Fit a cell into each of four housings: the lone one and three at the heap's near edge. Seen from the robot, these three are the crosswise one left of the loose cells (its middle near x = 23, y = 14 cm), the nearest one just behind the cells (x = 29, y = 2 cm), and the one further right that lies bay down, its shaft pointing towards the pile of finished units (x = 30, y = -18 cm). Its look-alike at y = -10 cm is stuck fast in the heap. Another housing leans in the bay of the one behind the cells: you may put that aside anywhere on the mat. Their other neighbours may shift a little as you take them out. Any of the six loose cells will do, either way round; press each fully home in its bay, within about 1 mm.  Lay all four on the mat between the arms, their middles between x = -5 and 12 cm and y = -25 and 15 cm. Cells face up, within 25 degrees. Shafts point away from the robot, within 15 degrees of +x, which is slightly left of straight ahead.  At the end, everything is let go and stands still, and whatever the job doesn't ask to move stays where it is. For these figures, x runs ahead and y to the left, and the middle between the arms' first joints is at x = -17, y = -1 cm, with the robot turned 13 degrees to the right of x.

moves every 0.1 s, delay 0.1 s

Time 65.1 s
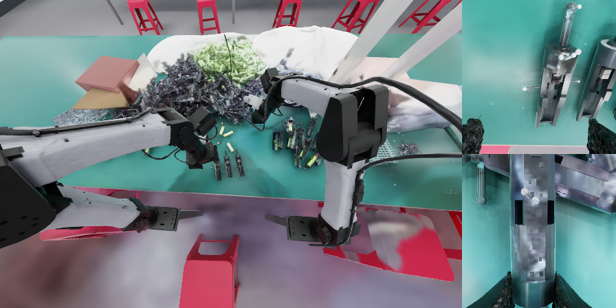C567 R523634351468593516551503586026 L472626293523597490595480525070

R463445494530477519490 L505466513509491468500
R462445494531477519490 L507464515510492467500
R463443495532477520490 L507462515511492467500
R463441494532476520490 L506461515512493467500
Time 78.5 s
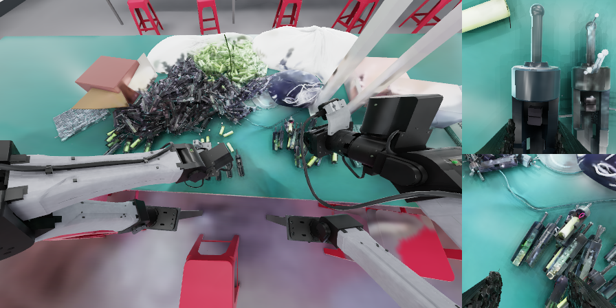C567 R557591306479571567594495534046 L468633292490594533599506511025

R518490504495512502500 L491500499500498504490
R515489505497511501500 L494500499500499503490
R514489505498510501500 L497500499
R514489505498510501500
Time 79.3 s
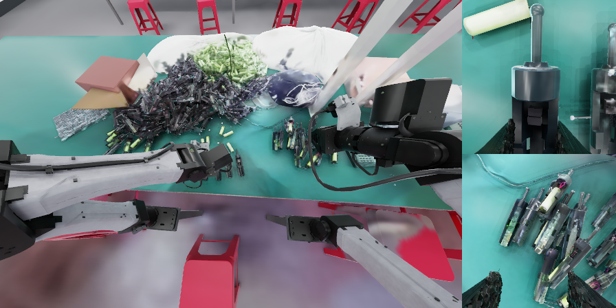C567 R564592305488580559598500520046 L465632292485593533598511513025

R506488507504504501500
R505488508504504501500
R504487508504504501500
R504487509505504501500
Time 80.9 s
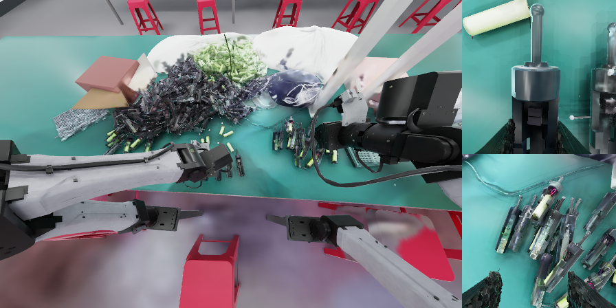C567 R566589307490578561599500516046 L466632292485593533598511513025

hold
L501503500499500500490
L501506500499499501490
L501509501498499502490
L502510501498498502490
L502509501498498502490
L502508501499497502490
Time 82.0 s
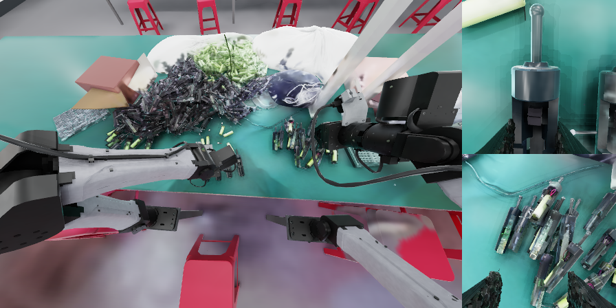C567 R566589307490578561599500516046 L466638292478593529597518515025

hold
hold
hold
L500500500500499499514
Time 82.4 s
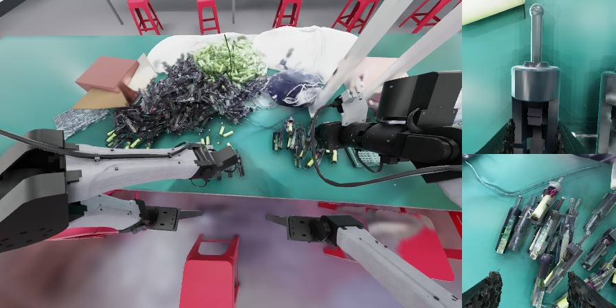C567 R566589307490578561599500516046 L466638292478593529597518515025

L500500500500500499513
L500500500500500499512
hold
hold
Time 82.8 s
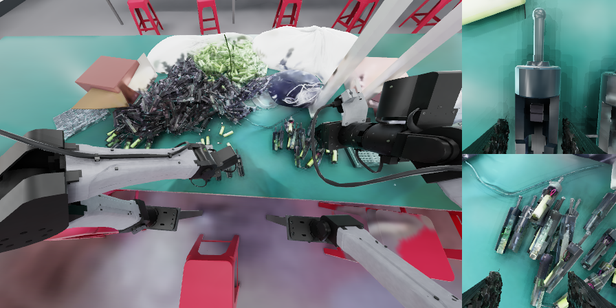C567 R566589307490578561599500516046 L466638292478593529597518516037

hold
L500496500501500498500
L499492500501501497500
L499482500503502494500
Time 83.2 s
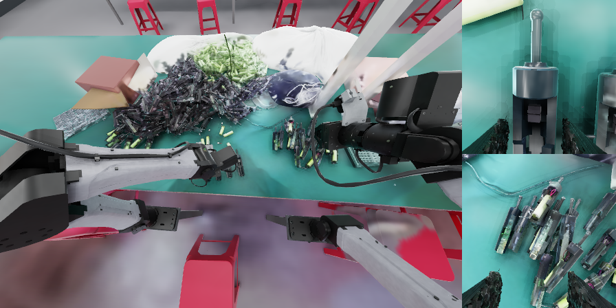C567 R566589307490578561599500516046 L466638292479593529597517516037

L500473501505504491500
L505472506503502489485
L510476511500499489485
L519486517494495490491
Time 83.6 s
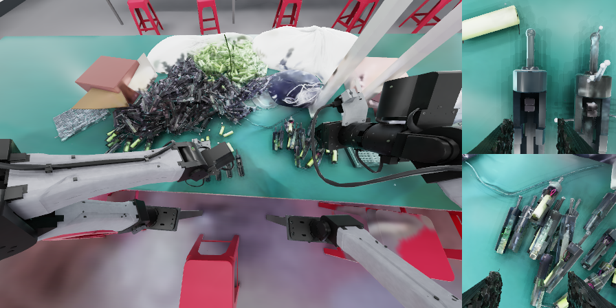C567 R566589307490578561599500516046 L468631293488593535599507516027

L528488525491491489500
L524494520490492492500
L522502516487491493500
L520504514484489493500
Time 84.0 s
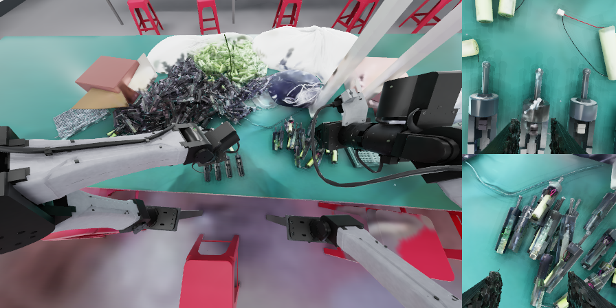C567 R566589307490578561599500516046 L478625303497595531597495524023

L518503513486490494500
L519502513487490493500
L516503509486490493500
L516503510486490494500
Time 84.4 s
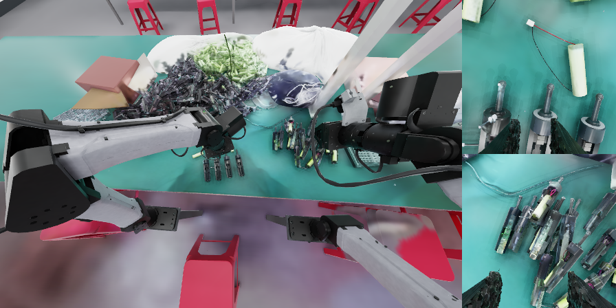C567 R566589307490578561599500516046 L486625309502597523594490534023

L512504508488492495500
L509506504488493496500
L507507501489494497500
L506508501489495498500
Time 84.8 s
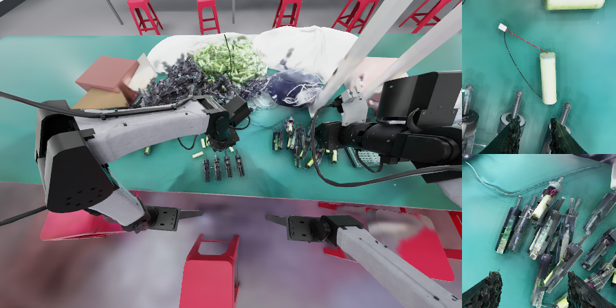C567 R566589307490578561599500516046 L490624314505598518591488540023

L504508501490495498500
L504507501491495498500
L503507500491496499500
L502508500492496499500
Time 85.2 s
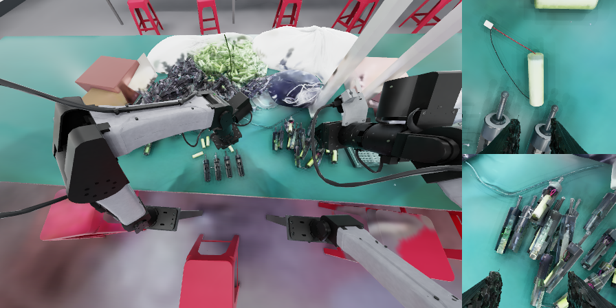C567 R566589307490578561599500516046 L493625316507599514589487544023

L501511499492497500500
L498511497492498500500
L498509497493498500500
L497507497494498500500
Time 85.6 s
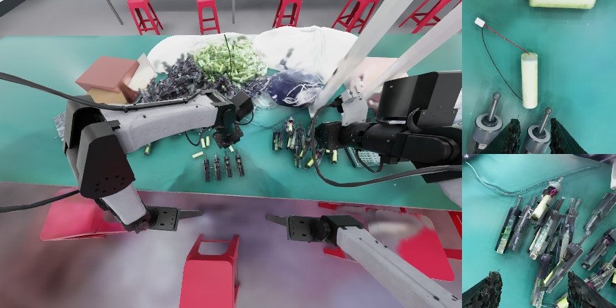C567 R566589307490578561599500516046 L494626316507599512588488546023

L497505497494499500500
L497505497494499500500
L497505497494499500500
L497505498495499501500
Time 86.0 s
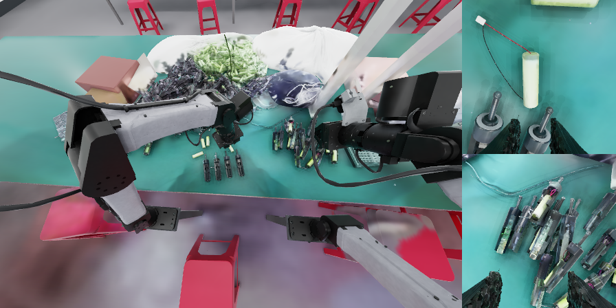C567 R566589307490578561599500516046 L494626316508599510587489547023

L498504497497500501500
L500502498
hold
hold
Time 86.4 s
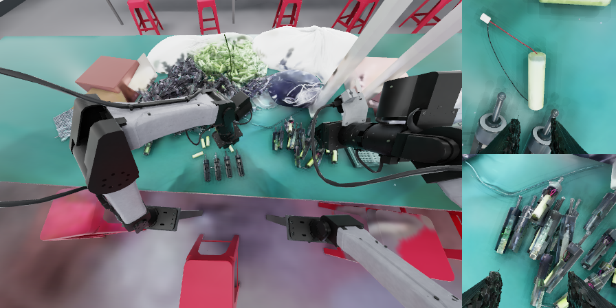C567 R566589307490578561599500516046 L493628316507600507587491548023

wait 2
L501504500500500501500
L501509500499500501500
L502516501498501503500
L503520502497501503500
L504520502497502503500
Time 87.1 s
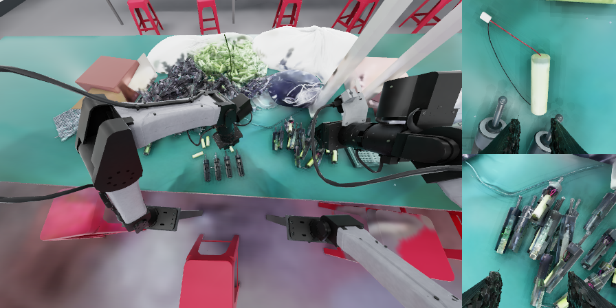C567 R566589307490578561599500516046 L493631316505600505587494548023

L502513501
L502509500
L502507500499502501500
L502509501
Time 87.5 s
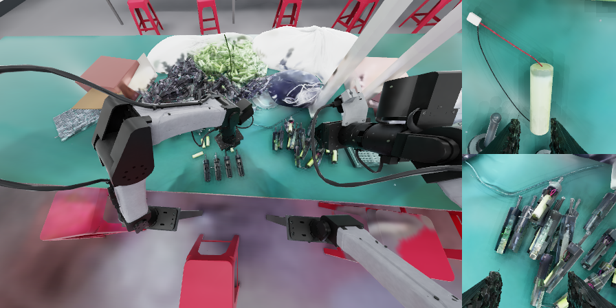C567 R566589307490578561599500516046 L493635316502600502587497548023

L502511501499502502500
L501510500
L502509500499502501500
L502508500
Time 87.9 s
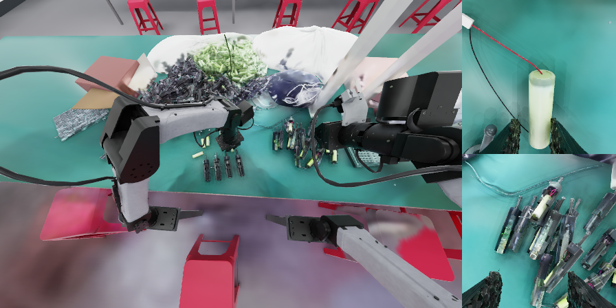C567 R566589307490578561599500516046 L493638316500600500587500548023

L502506501
L502504501
L502502501
L502501501
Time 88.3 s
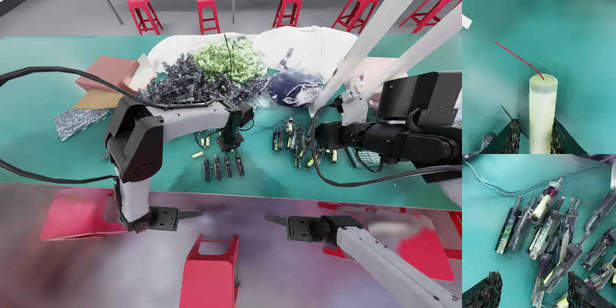C567 R566589307490578561599500516046 L493640316499600499587501548023

L502501501
L502501501
L502501501
L502501501
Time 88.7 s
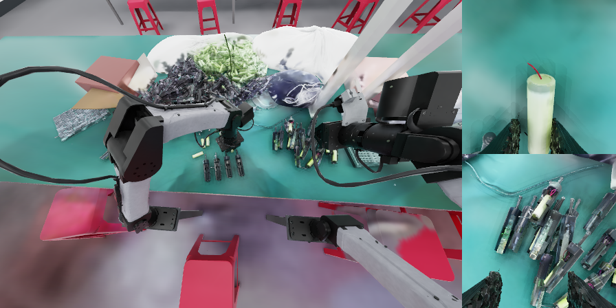C567 R566589307490578561599500516046 L493640316499600499588501548023

L502501501
hold
hold
hold
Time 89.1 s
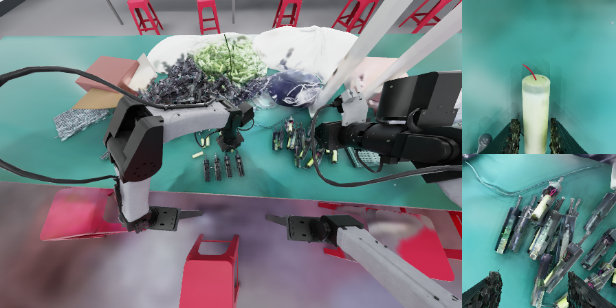C567 R566589307490578561599500516046 L494640316500600500588500547023

hold
hold
L500501499500500501478
L500501499500500501478
L499500500500499501488
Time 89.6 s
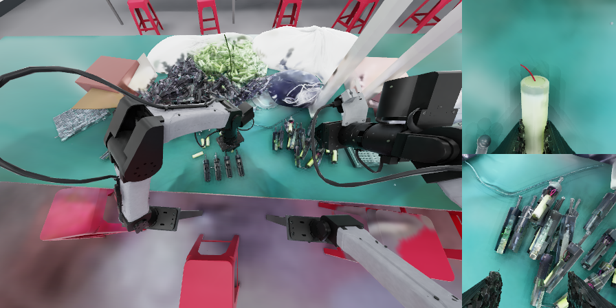C567 R566589307490578561599500516046 L494640316500600500588500547013

L499500501500499501487
L499500501500499501487
L499495500501499500490
L499490500501499499490
L499478499503500497490
L498466498505500494490
L490461487507503493490
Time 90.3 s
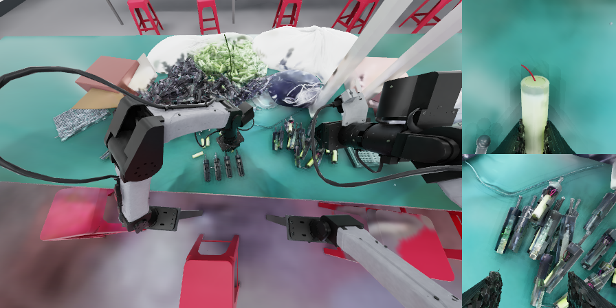C567 R566589307490578561599500516046 L494640316500600500588500547013

L482456477508506492490
L478462470508510493490
L479470470508512493490
L480480469507513494490
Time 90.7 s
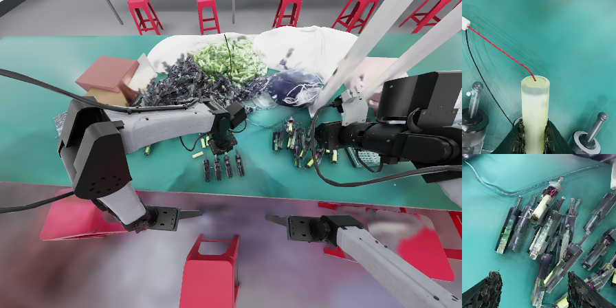C567 R566589307490578561599500516046 L486632309503600503590496543013

L480485467507514495490
L480484468507514495490
L481483468508514494490
L483485471507513494490
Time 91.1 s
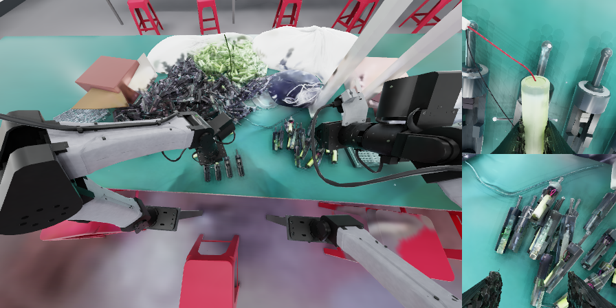C567 R566589307490578561599500516046 L477630297505600504594494533013

L484488474506512495490
L487490479505510496490
L489492482505509496490
L494492487505507496490
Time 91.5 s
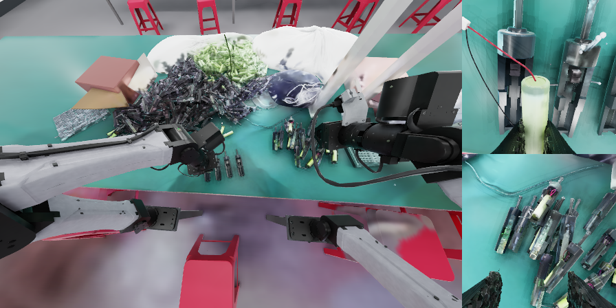C567 R566589307490578561599500516046 L471629288507600505597492523013

L496496490503506498490
L497499493502505499490
L496501493501504500490
L495503492501504500490
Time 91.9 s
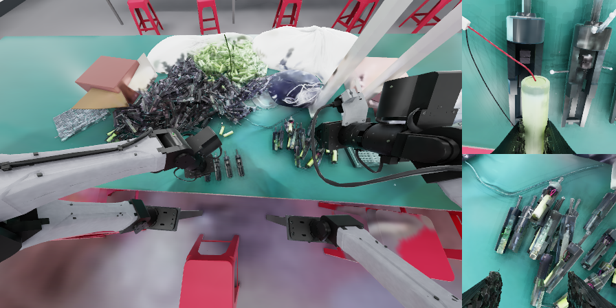C567 R566589307490578561599500516046 L469629286507600506598492519013

L496503492501504500490
L497504494500503501490
L499505496500503501490
L499505497
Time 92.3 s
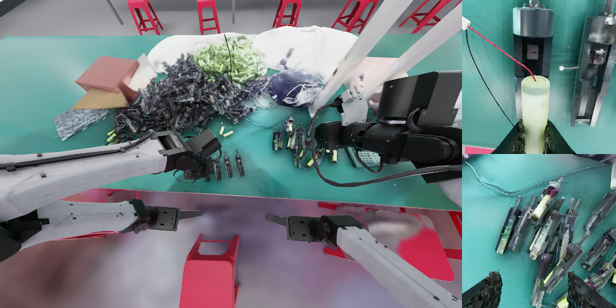C567 R566589307490578561599500516046 L468630284506600504598494518013

L500503498
L500501498
hold
hold
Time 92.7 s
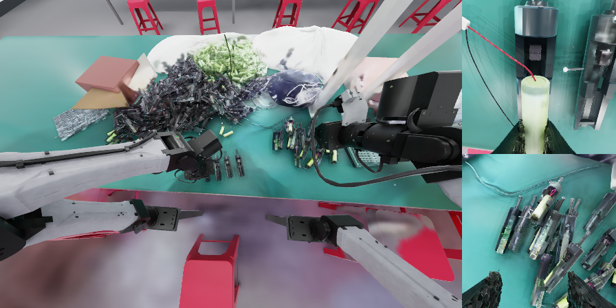C567 R566589307490578561599500516046 L468631284505600503598495518013

L500500498
L500500498
hold
L500498500
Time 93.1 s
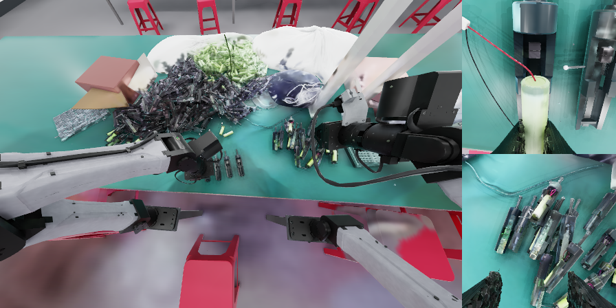C567 R566589307490578561599500516046 L468632283504600503599495516013

L500497501
L500497501
L500496501
L500497501
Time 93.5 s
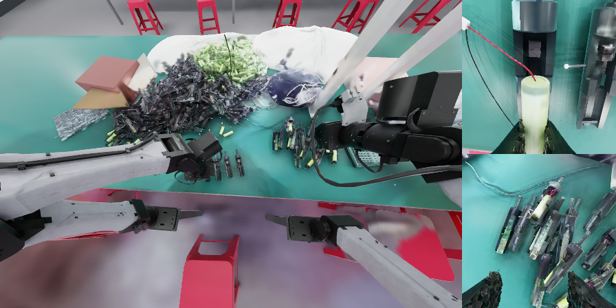C567 R566589307490578561599500516046 L468631283505600504599494516013

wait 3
L499503501499500502490
L499506501498500503490
L498509501497500504490
L498512501496500505490
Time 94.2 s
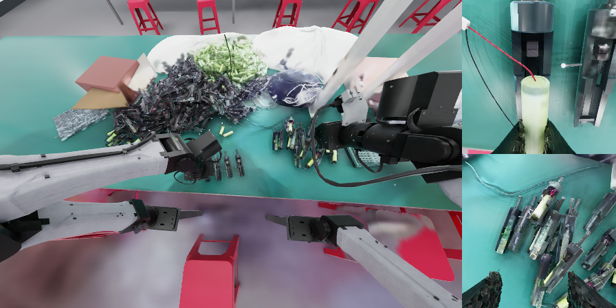C567 R566589307490578561599500516046 L468631284506600504599494516013

L498514502496500506490
L499511503497500504490
L501509504498500504490
L502508505498499503490
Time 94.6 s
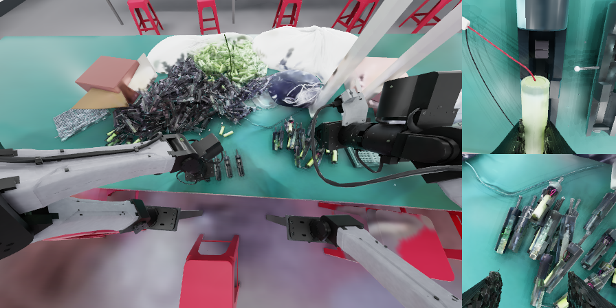C567 R566589307490578561599500516046 L467634283502600501599498515013

L502508505498499503490
L503506505498499503490
L502505505
L502504504
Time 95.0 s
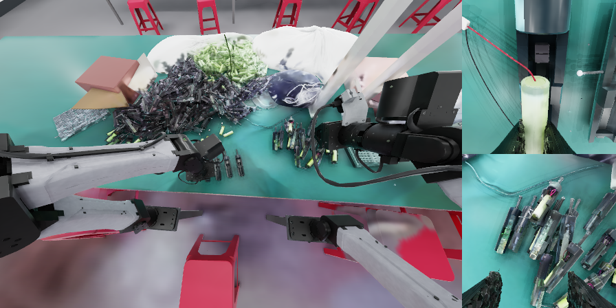C567 R566589307490578561599500516046 L467636283500600500599500515013

L501503504
L501502504
L501502504
L501502503
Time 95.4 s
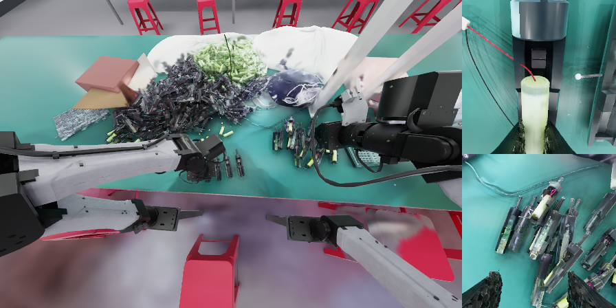C567 R566589307490578561599500516046 L468636283499600499599501515013

hold
hold
L498500499
L498500499
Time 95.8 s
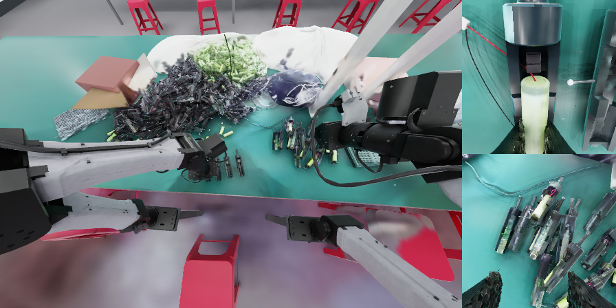C567 R566589307490578561599500516046 L468637284499600499599501515013

L498500499
L498500499
hold
hold
hold
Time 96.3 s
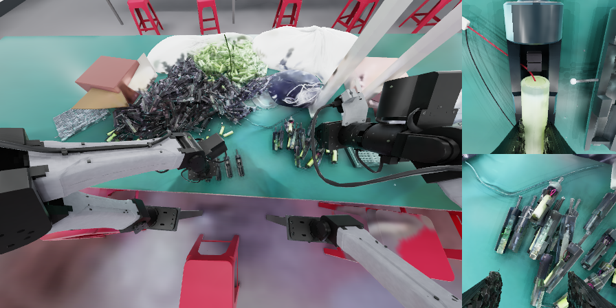C567 R566589307490578561599500516046 L468637284498600498599502515013

hold
L499500500500500500514
L499500500500500500508
L499500500500500500506
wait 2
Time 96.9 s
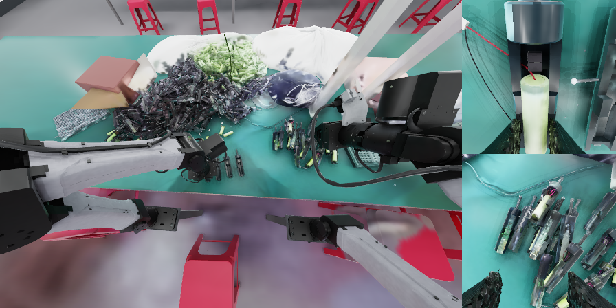C567 R566589307490578561599500516046 L468637284498600498599502515021

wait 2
L500498500501500499500
L500496501
L499493504503500497505
L499489507504500496505
L498486511505500495500
L498485514505501495500
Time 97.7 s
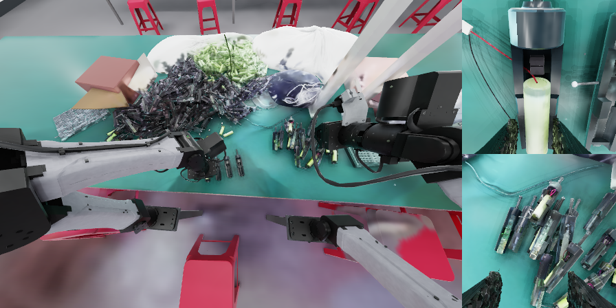C567 R566589307490578561599500516046 L468635285500600500599500516025

L499487513504501495500
L500490510504501496500
L503490507504501496500
L504490505504501496500
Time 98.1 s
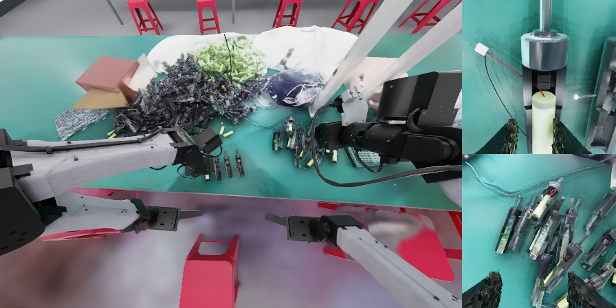C567 R566589307490578561599500516046 L466634287501600501599499516025

L504491505503501497500
L504492505503501497500
L504492504503501497500
L504492504503500497500
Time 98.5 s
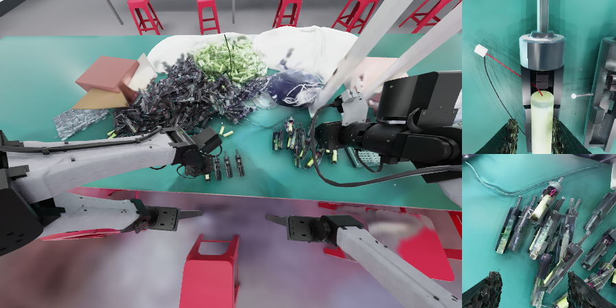C567 R566589307490578561599500516046 L466633288502600502599498515025

L503494504502500498500
L502497503
L501500501
hold
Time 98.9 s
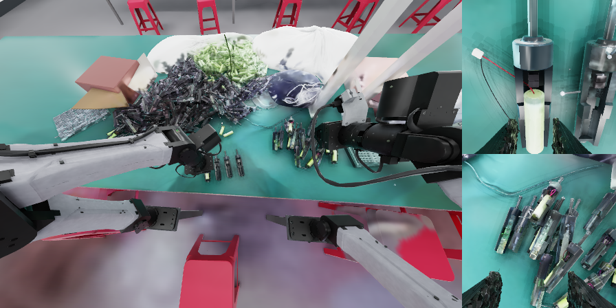C567 R566589307490578561599500516046 L467632289504600504599495515025

hold
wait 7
L500501499500500500483
L500501499500500500483
L500501499500500500491
